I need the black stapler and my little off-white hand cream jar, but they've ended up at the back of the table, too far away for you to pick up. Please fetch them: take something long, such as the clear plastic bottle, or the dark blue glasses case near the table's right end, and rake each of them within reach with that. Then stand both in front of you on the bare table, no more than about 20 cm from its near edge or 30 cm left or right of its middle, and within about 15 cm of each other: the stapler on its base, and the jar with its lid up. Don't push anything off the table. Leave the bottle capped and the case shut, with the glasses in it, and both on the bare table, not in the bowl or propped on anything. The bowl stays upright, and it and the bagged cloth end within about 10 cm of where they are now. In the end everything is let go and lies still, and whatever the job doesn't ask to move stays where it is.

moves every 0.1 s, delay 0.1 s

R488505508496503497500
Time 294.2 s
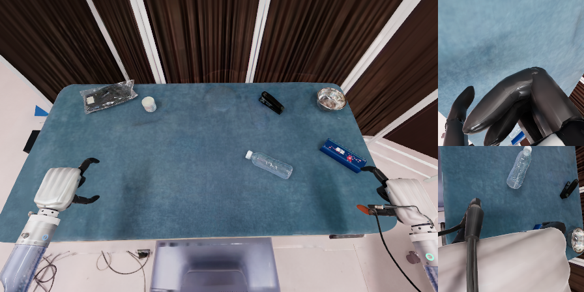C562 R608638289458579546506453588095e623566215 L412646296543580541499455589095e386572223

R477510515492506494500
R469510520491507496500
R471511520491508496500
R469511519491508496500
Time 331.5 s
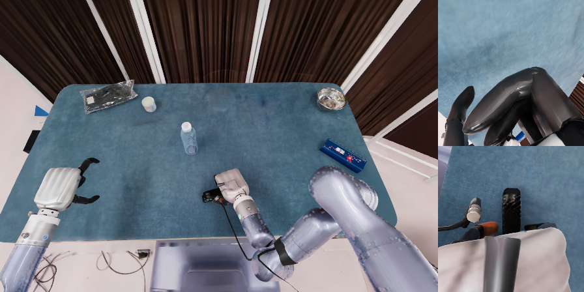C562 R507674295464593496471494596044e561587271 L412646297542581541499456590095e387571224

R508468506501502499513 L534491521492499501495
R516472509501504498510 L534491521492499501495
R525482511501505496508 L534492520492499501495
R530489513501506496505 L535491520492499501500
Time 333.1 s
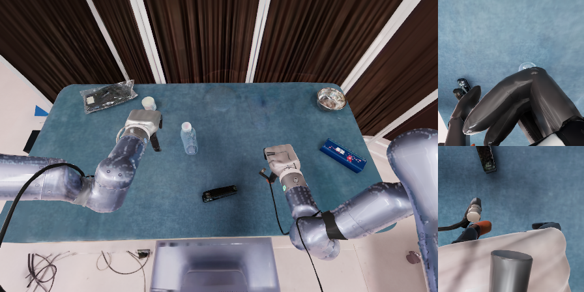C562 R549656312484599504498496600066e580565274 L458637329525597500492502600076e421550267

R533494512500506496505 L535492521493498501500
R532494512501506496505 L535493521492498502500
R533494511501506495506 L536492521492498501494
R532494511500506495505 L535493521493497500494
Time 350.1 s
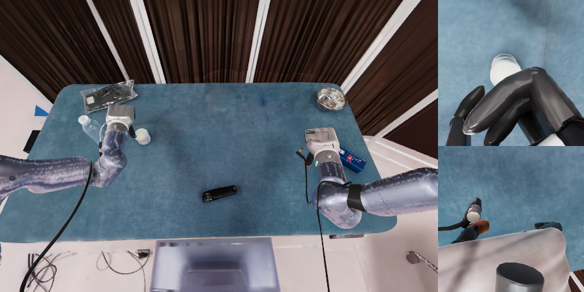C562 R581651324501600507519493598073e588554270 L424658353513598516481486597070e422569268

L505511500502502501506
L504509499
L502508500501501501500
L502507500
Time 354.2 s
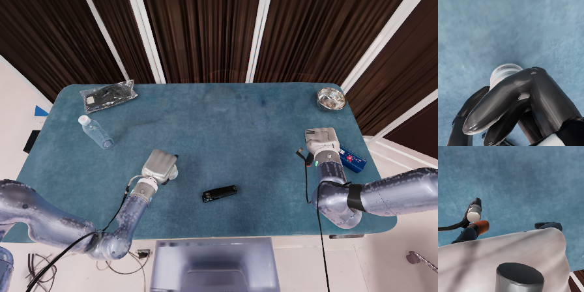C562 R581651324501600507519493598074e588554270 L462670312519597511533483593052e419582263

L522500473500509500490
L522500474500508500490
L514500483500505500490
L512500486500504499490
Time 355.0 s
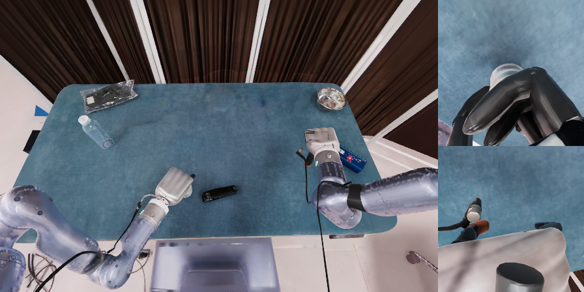C562 R581651324501600507519493598074e588554270 L475671296521598507550483585052e422587262

L502507498
L501508499
L501507499
L501507499
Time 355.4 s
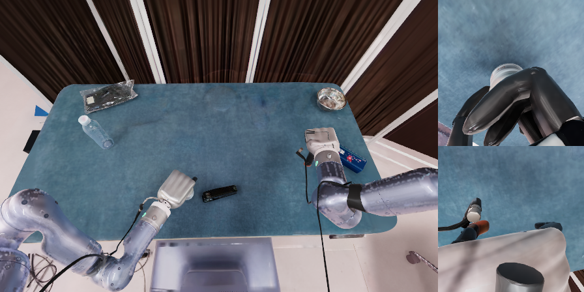C562 R581651324501600507519493598074e588554270 L476673295521598507551483585052e422589261

L501507499
L501506499
L500503500
hold
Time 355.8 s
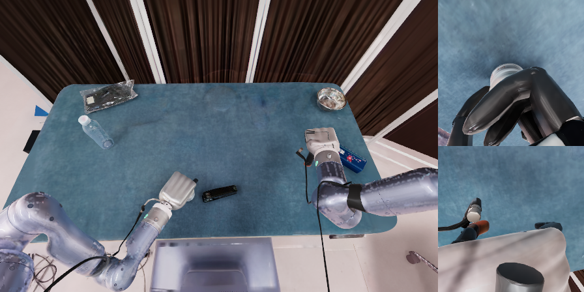C562 R581651324501600507519493598074e588554270 L477675295521598507551483585052e423591261

hold
hold
L500500500500501500521
L500500500500501500521
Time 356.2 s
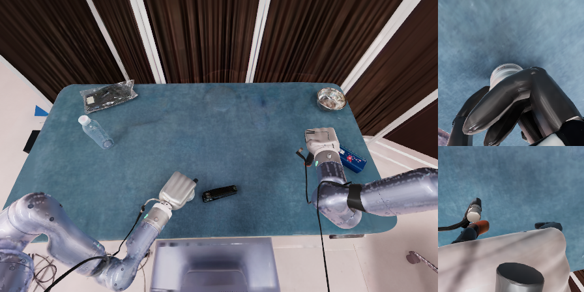C562 R581651324501600507519493598074e588554270 L477675295521598508551483584052e423591261

L499500500500500500517
L499500501500500500506
hold
hold
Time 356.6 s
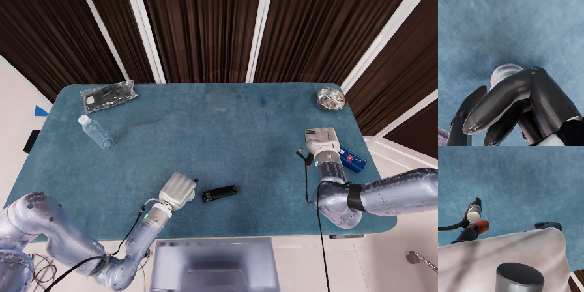C562 R581651324501600507519493598074e588554270 L477676295521598507551483584061e423591261

hold
L501486499500500500510
L501472499500500500510
L499464502501500499513
L496465502501500499510
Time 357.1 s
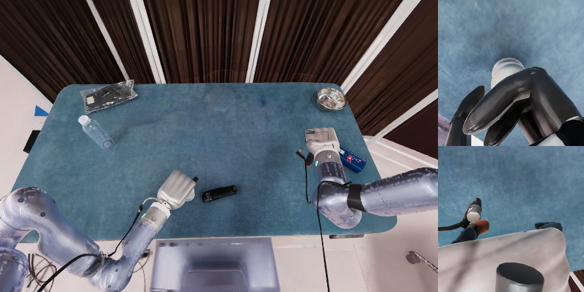C562 R581651324501600507519493598074e588554270 L477669294521598507551483584069e421586262

L491466502501500500508
L487467502500500500506
L483468503500500500505
L482469502
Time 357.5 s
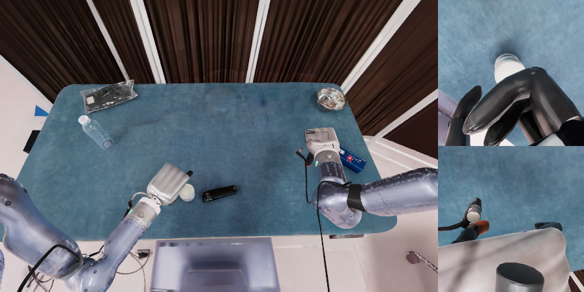C562 R581651324501600507519493598074e588554270 L473656295521597507551483584076e417575264

L482470501501500500505
L482470501501500500505
L488483501
L494494501
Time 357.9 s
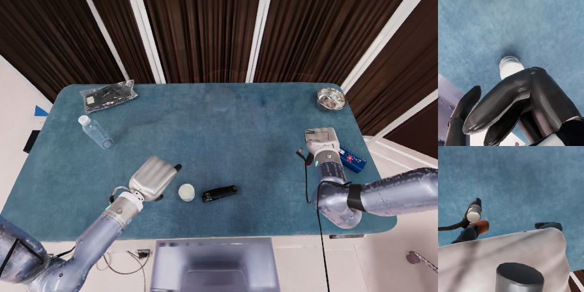C562 R581651324501600507519493598074e588554270 L466645295522597508551482584078e411563262

hold
hold
hold
hold
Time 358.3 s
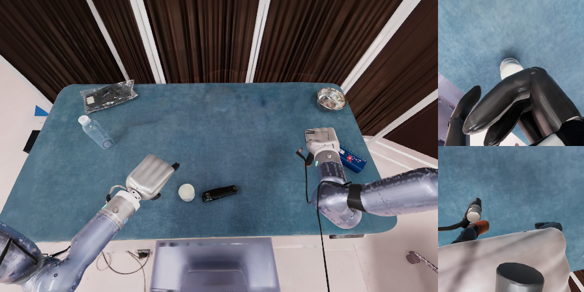C562 R581651324501600507519493598074e588554270 L465644295521597508551482584078e411561262

hold
hold
hold
hold
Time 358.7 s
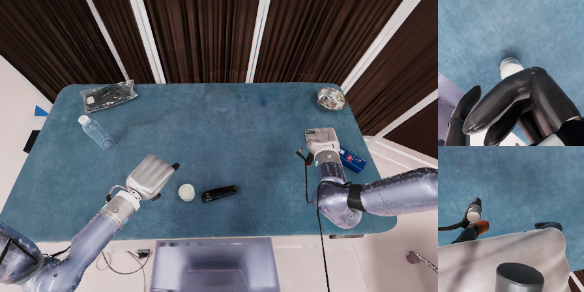C562 R581651324501600507519493598074e588554270 L465644295521597508551482584078e411561262

hold
hold
hold
hold
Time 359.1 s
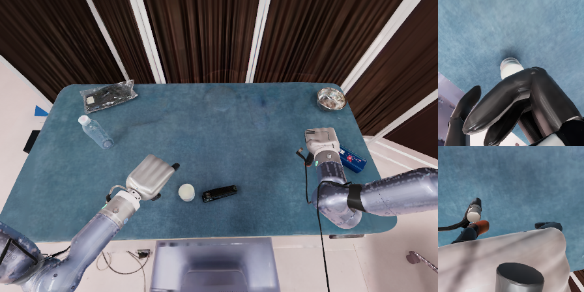C562 R581651324501600507519493598074e588554270 L465644295521597508551482584078e411561262

hold
hold
hold
hold
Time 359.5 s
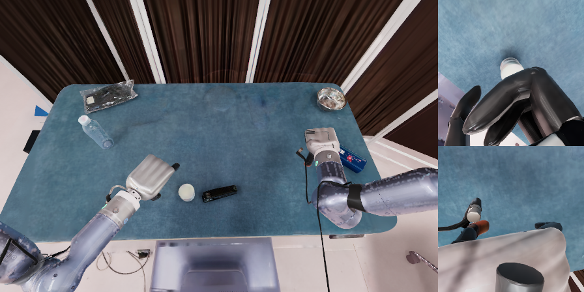C562 R581651324501600507519493598074e588554270 L465644295521597508551482584078e411561262

done
